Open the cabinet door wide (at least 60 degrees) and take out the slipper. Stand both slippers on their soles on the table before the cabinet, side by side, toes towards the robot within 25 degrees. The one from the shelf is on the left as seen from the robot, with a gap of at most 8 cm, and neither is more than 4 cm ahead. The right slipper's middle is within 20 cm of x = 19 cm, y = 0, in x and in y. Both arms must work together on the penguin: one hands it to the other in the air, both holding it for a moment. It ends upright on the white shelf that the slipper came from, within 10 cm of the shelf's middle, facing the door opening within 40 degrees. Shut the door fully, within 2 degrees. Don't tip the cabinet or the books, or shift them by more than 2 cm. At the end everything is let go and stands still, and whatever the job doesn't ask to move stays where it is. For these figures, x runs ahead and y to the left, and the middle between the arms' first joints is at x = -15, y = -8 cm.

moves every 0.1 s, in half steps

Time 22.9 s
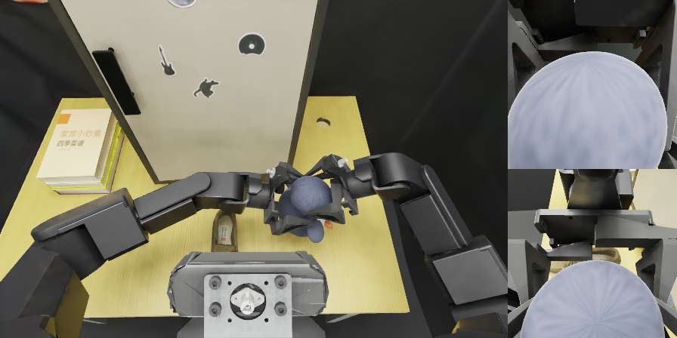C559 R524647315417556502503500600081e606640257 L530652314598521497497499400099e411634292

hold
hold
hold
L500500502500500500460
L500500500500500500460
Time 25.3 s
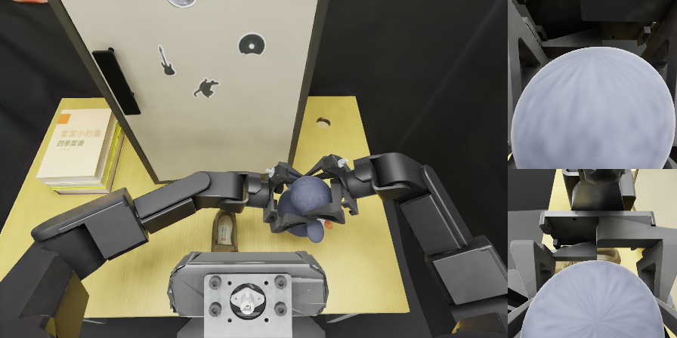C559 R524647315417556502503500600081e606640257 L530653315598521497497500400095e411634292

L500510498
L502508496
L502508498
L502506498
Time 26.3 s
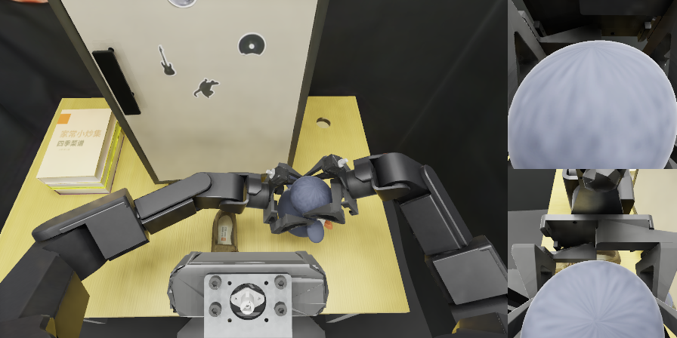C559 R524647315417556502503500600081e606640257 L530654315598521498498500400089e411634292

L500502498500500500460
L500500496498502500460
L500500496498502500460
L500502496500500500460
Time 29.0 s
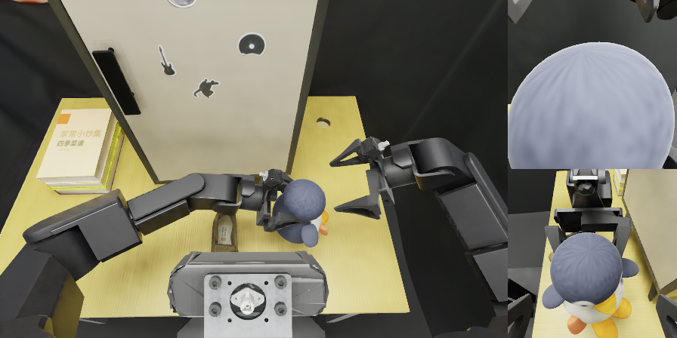C559 R538635315417556504506501600099e618627256 L525655314597524496496500400076e407633290

R495470505499506492500 L445490509500486500490
R457472511495512491500e500482532 L440484507500478496490
R436466506499508490500e493482545 L427488497497478494490
R430476504499508488500 L424510491494476499490
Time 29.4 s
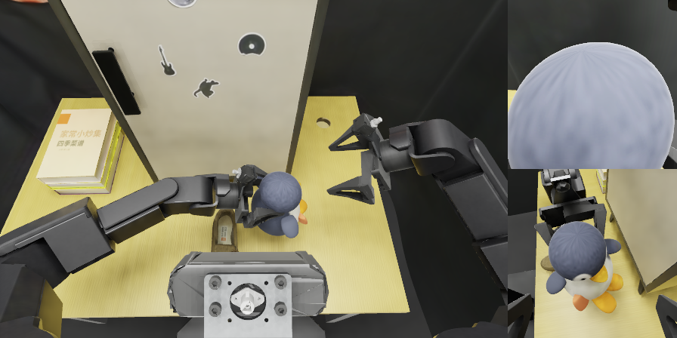C559 R533627321422562513519504598099e619623262 L512654318597523511511501401076e396631283

R426482505497508492500 L431506492496474496490
R420484501498504498500 L439500491498476496490e454512431
R420484503498506498500e469500558 L438504489498476498490e457510429
R423486509498510498500e469492560 L437506493500474498490
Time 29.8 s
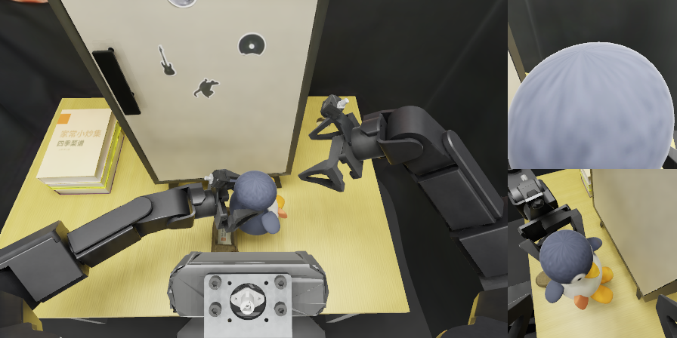C559 R521622326426564520531506595099e612624272 L499654319593522529530499405076e386632271

R428486506500506496500 L439508491500476498490
R420488503498506502500 L437508493500476500490
R416490506498510504500 L437510491498474500490
R422490503498508504500e452500554 L439508491498476498490
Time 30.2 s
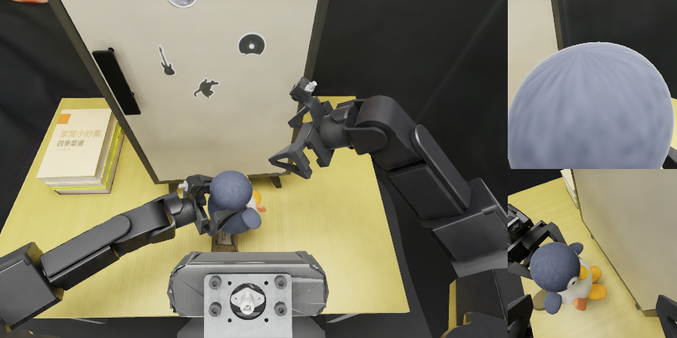C559 R508618330427563528542508591099e603626282 L486656321586522547548499412075e379630260

R420488503503508506500e454494552 L438510489500476498490
R425490511504510504500 L437510491500474500490
R418492502501506508500 L440512489498476500490
R415494500505510509500 L436512489500476500490
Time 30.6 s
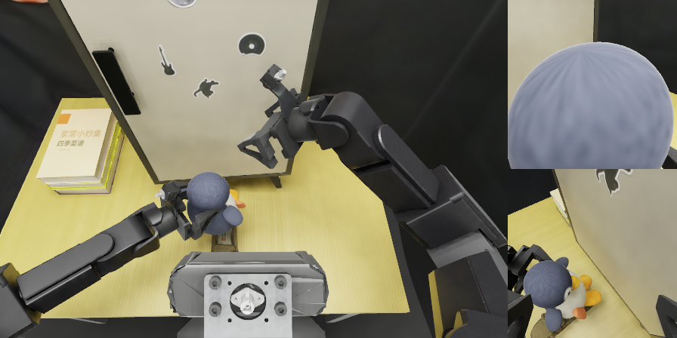C559 R496615335429559539553507585099e593627291 L473658321575521562564498423075e374628251

R418492506508514513500 L430512490500472500490
R423494495505506511500e439516527 L438514489498476502490e484494446
R429502492505506511500e442518519 L442512487498478500490e486494447
R436500500511512511500 L435510492500472498490
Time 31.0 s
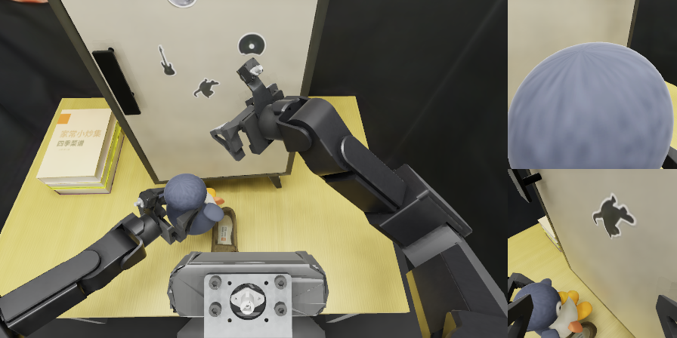C559 R485611339430548553563506578099e582630295 L460660322562520576578499437075e371626242

R435502492507506511500 L440512489498476500490
R434510486505504511500 L438516489496478502490
R443516493508510513500 L435512492498474500490
R444520486505506511500 L438514489498476498490
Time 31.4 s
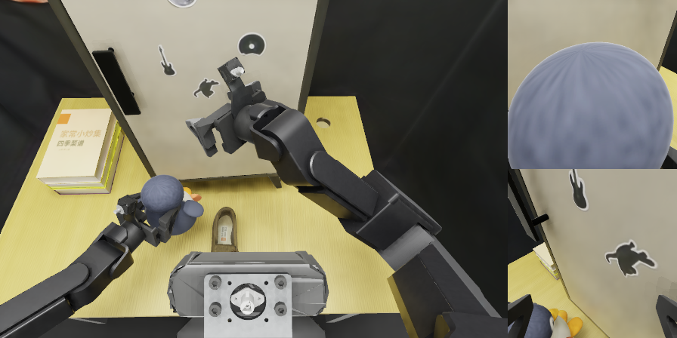C559 R476607340430534562568506573099e572634296 L447662322546520586588500453075e369624236

R446522486505506509500 L440516487498476498490
R448520490509510511500 L430518490496472500490
R448522486507506509500 L436518489496476500490
R449526480507504509500 L436518489498476500490e500500462
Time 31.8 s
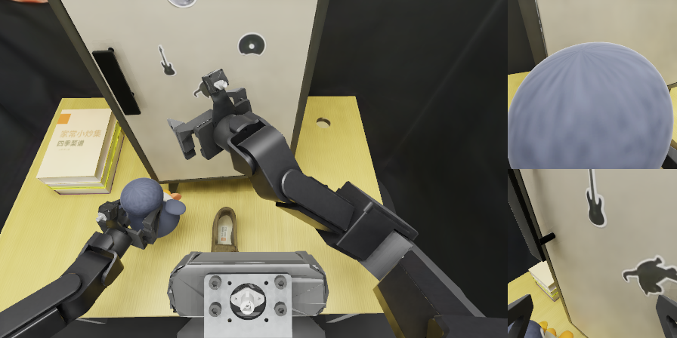C559 R469606341433521571574505568099e563639295 L434663321531520593595500469075e368623230

R454518485511508511500 L428522490496470500490e503506459
R453524481507506507500 L434524490496472500490
R453524479509506507500 L440524487496474498490
R455520481513508511500 L430526488496470498490
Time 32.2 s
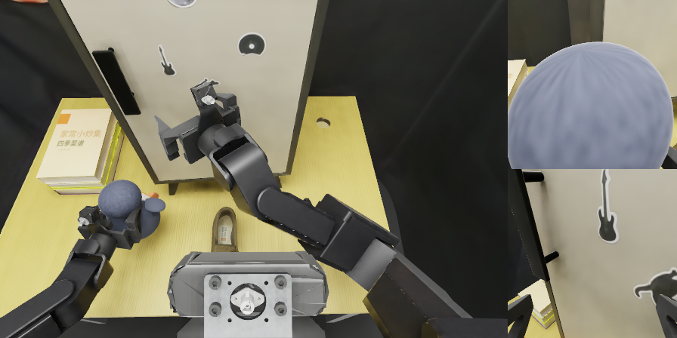C559 R464605340439506579579504561099e556644291 L421666321512520597599500488075e368624225

R455526479509504507500 L440524489498474498490
R455528477509504507500 L438528489496474498490
R459518479515508508500 L430530486496470498490
R457526475509504507500 L436528487496472500490e516518468
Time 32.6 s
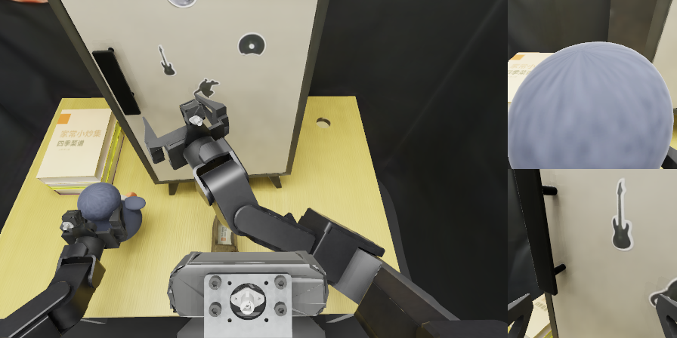C559 R459605338444492582583503556099e549648287 L408669321493520598600500507075e370625221

R455526473511504507500 L438532485496472500490e520524467
R461518476515508506500 L432534484498470498490
R459524475511504505500 L436532485496474500490
R457522473513504505500 L434538484494472501490
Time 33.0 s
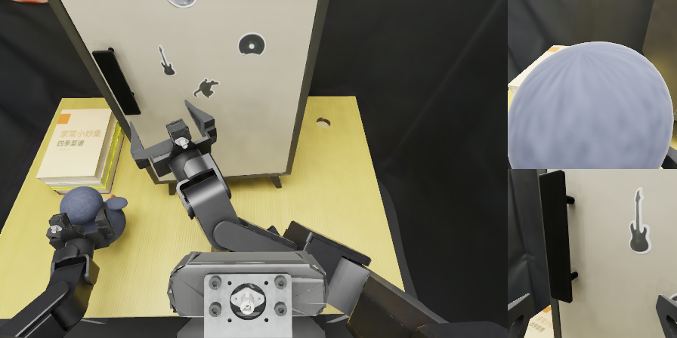C559 R455605336451477584586501551099e543651283 L396673320476520595597500525075e373629218

R461520474515508506500e462508484 L436540483496470498490
R457522473511504505500e460504489 L438540483496472498490
R452516484506500499500 L458546487496482498490
R461508497502500500500 L477544491498490500490
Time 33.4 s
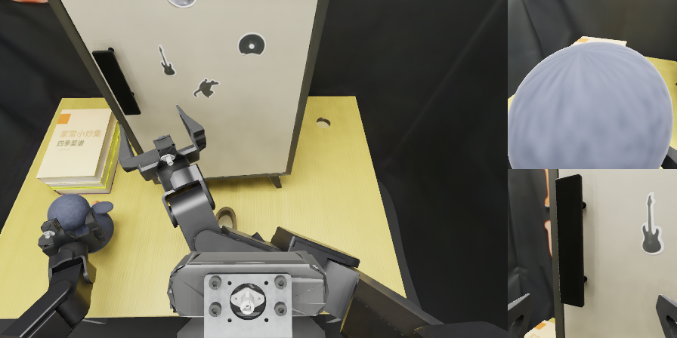C559 R451606335456468584588501547099e538651282 L386680318462522590592501539075e376633216

R464504498502498500500 L487542493498494498490
R470502500502498500500 L492532499
R474500501e482484518 L492526499498496498490
R476498499502498500500e484480522 L494524497e516518496
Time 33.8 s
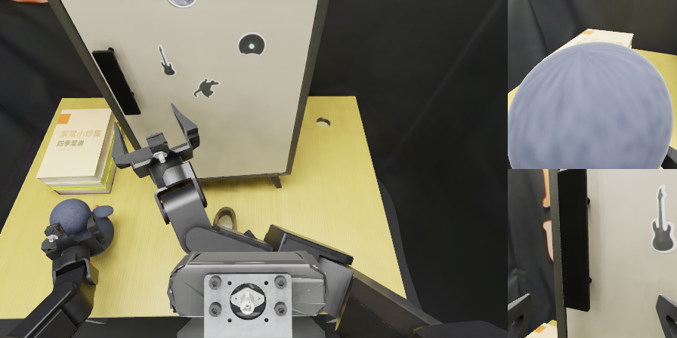C559 R448606337457467584589501545099e535650284 L385686318461523589592500540075e378636216

R473494493 L498522496500496498490e517518494
R473506493500498498500 L493520495
R473506493 L492516499
R471502491500496500500 L490518497
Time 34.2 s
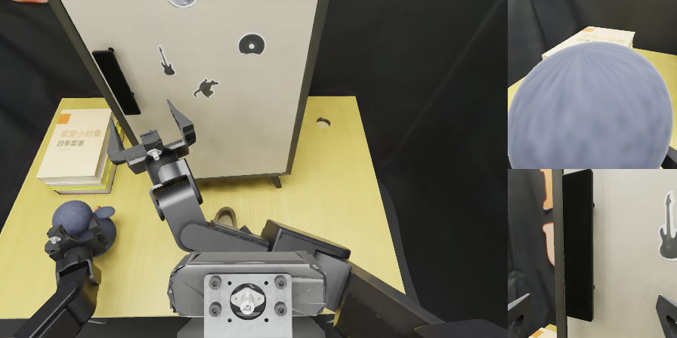C559 R446605338458466584589500545099e534648286 L384687318460522589591499541075e380638216

R477500491e487488512 L493518495
R481504490e491488511 L495518493
R480500486 L497518492496496500490
R484508488 L497518490
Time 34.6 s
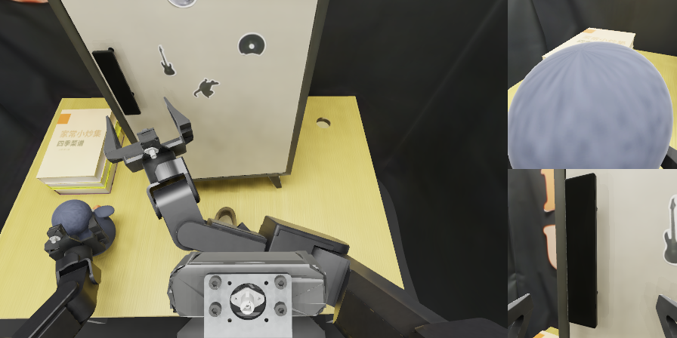C559 R446604338458465584589501545099e533647288 L384688318459521589591499542075e380638216

R486508488 L499516490
R486510488 L499516490
R489506491 L499516490
R493506495 L497514492
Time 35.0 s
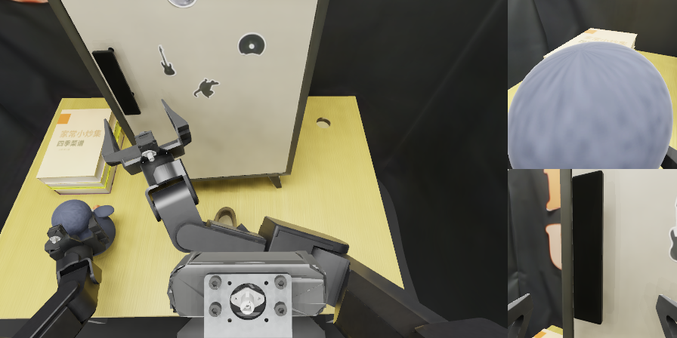C559 R444605337457465583589500546099e533647288 L384688318459521589591499542075e381639216

R493502495 L497510494
R496500496 L497510494
R496500496 L497510494
L497510494
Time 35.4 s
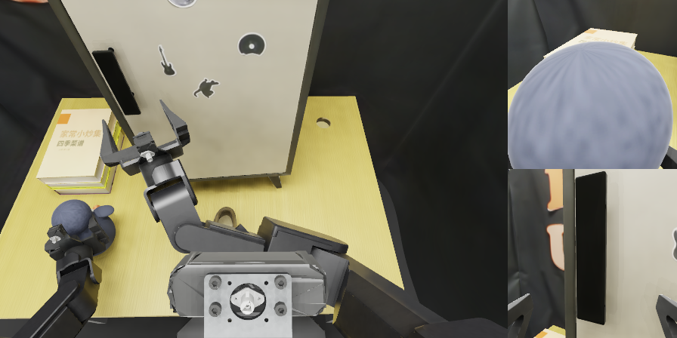C559 R444605337457465583589500546099e532646287 L384688318459520589591499542075e381639216

L497510494
L497510494
L497510494
L497510494
L497510494
L497510494
R500502500500500500460 L497510494496498498526
R500502500500500500460 L497510494496498498526
R502500500500500500470 L499508494498500500522
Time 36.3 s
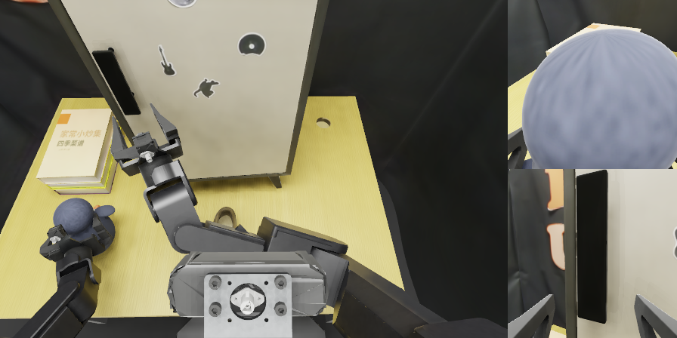C559 R444605337456466583589500546059e532647287 L383690318458523588590500543097e381639216

R500500500500500500491 L504496500
L504494500
L504494500
L502494500
L502496500
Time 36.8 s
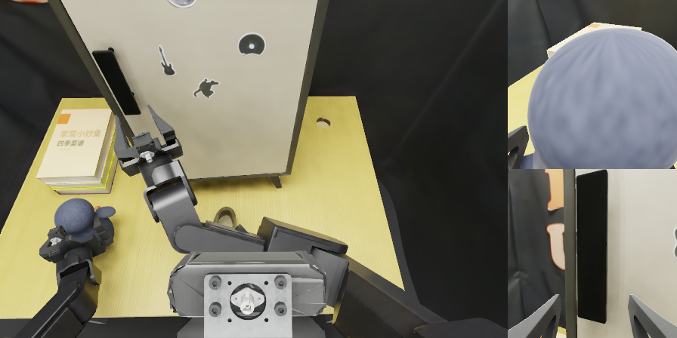C559 R444605337456466583589500546054e532647287 L383690317458523588590500543099e381639215

L502496500
R499498506 L510484485
R495498513 L516474468
R491494523 L523464455
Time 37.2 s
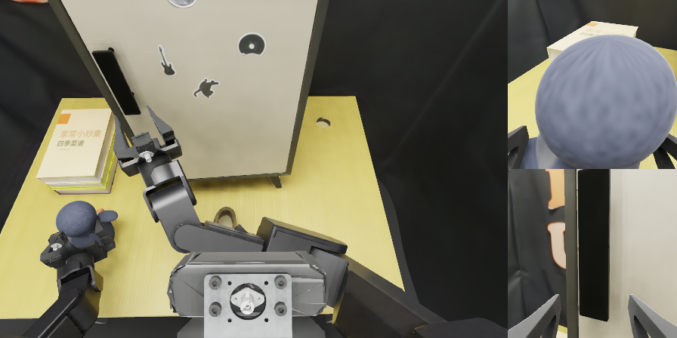C559 R442606337456467583588500547054e532646288 L386688312458524588590499543099e381638212

R494490521e495476527 L513472474e495486474
R499482528e496470533 L513464476
R498476518508502499500 L502470486
R498490516 L511472475
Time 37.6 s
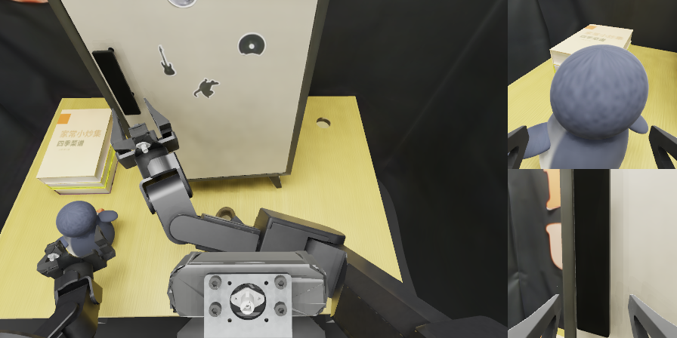C559 R441605341457466583589501546054e531643291 L389684307459524588590499543099e380635207

R496490515 L507468475
R496488515e499478522 L511466475
R500484516e501476526 L510472479
R497480512508500497500 L506474485
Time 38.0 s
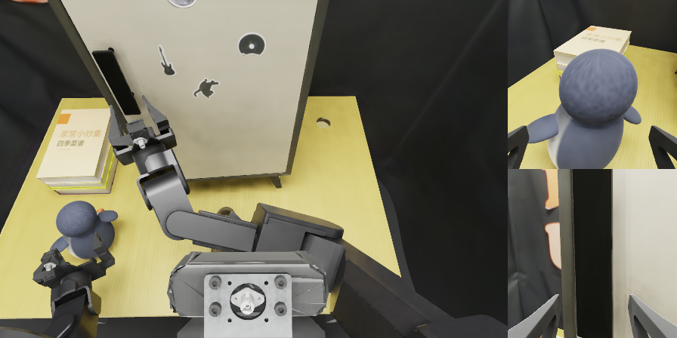C559 R440604342457466584589501546054e530641293 L392680301459524588590499543099e380633203

R501490510 L503480488
R501494510 L499482494
R499488512 L496486498
R498486516 L494490503
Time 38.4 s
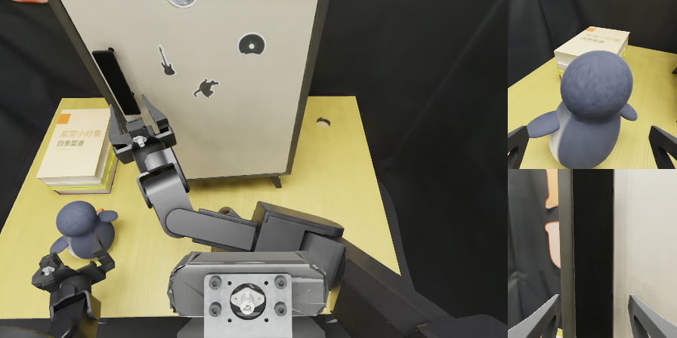C559 R440605343456467584589500546054e530640294 L393679299459524588591498542099e380632201

R496482519e497472525 L492492503
R496480521e495470527 L492492503
R495476513506500499500 L492492503
R499488506 L492492503
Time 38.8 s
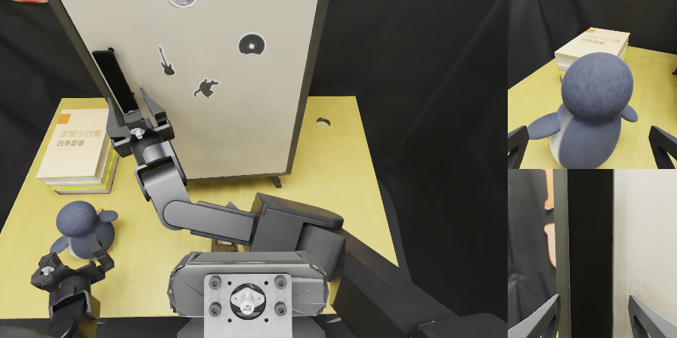C559 R439603346457466584589501546054e529637297 L393678299459524588591499542099e380632201

R500490504 L494494503
R500492504 L498496502
R500492504
R500492504
R502490504
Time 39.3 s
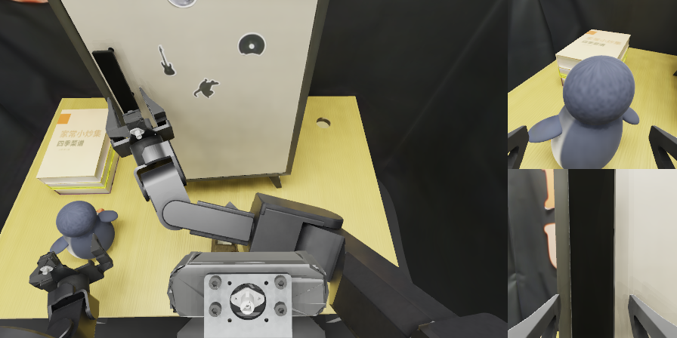C559 R439603346457466584589501546054e529637297 L392678300459523588590499543099e379632201

R502492504
R500494502
hold
hold
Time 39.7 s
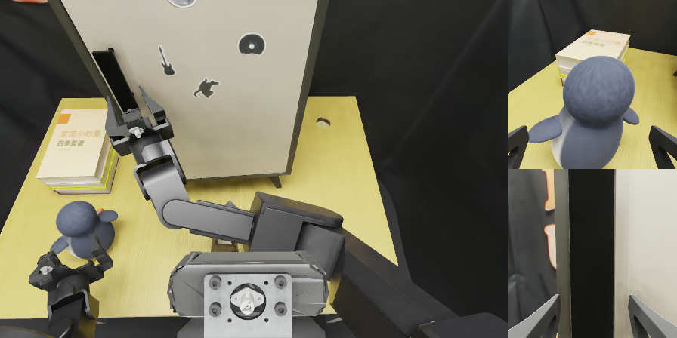C559 R439603346457466583589500546054e529636297 L392678300459523588590500543099e379632201

R500498500500500500460
R500498500500500500460
R500498500500500500460
R504500502500502500471
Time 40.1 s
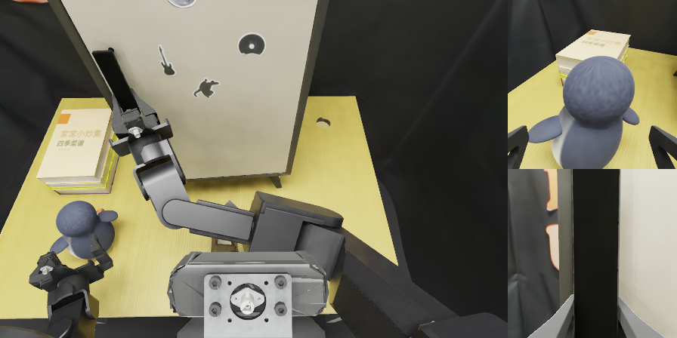C559 R438602346456466583588500547029e529636297 L392678300459523588590500543099e379632201

R504498502500502500471
R502498502500500500471
hold
hold
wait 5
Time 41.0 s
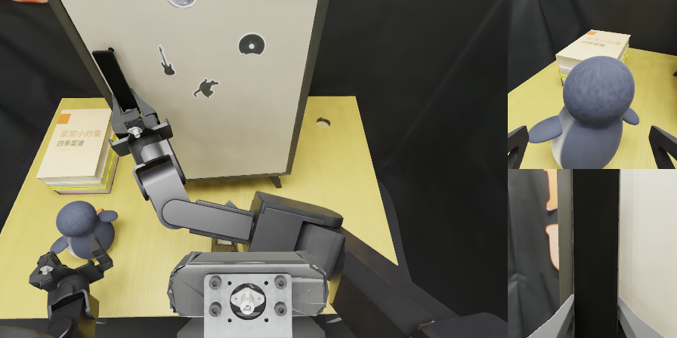C559 R438602346456466583588500547029e529636297 L392678300459523588590500543099e379632201

R504500485500496500490 L500500500500500500460
R506500469500492500490 L500502500500500500460
R515500442502486500490 L500502500500500500468
R523502423502482502490 L500502498498500500488
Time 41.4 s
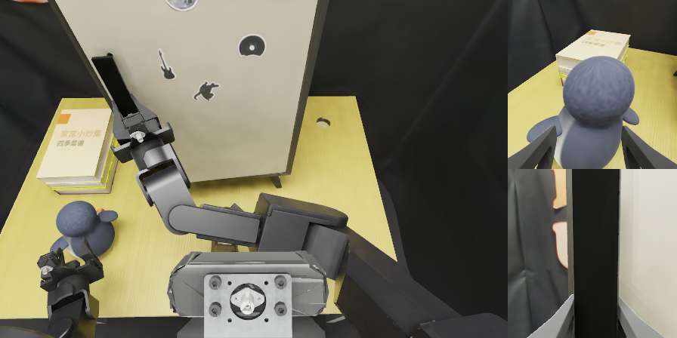C559 R439603340451468581585500552029e533637297 L392678300459523588590500543052e379632201

R525498421504482504490
R531498422502482504490
R533498420502482502490
R535498421502482504490
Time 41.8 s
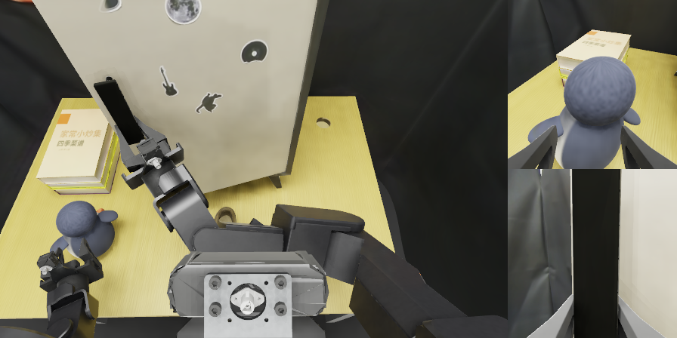C559 R444603327441467574578500562030e541640296 L392677300458523588590500543052e379631202

R539498425502482504490 L515488506500504500500
R543498424502482504490 L528476513500506500500
R546498428502484504490 L536470516500510498500
R548498432500484502490 L545460527500512498500
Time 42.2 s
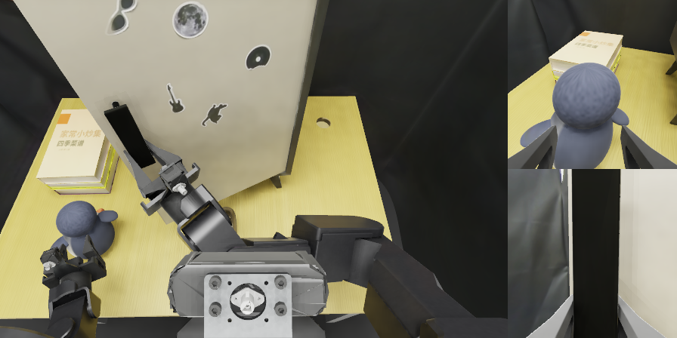C559 R450602315433467566570500571030e551642294 L396674301462525589592502539052e378631204

R551500434500482502490 L550452532500514500500
R553498435502482504490 L561446537502516498500
R557500437500484504490 L559448535500516498500
R559500441498484502490 L559452537500516496500
